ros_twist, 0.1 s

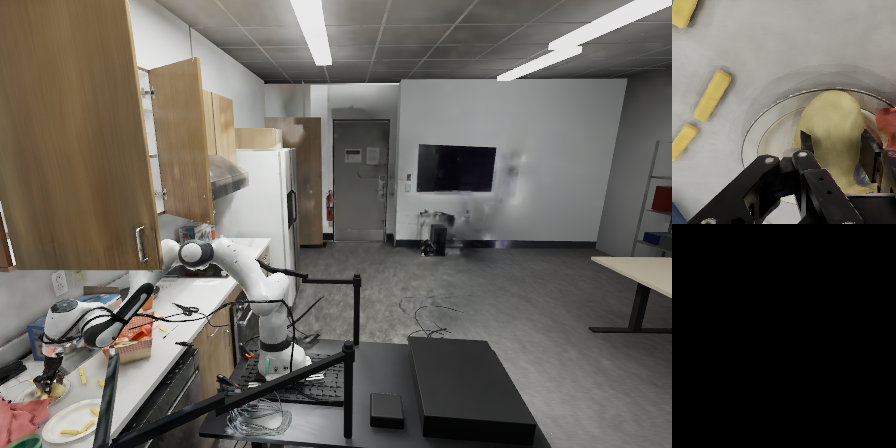R 714 297 50, 34 -2 -94, 5 100 0, 37. Camera -377 1211 887, 9 -97 -23, -100 -10 0

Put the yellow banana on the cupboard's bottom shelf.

twist: {linear: {x: 0.003, y: 0.013, z: 0.059}, angular: {x: 0.04, y: 0.03, z: -0.03}}
gripper: {position: 0.000}
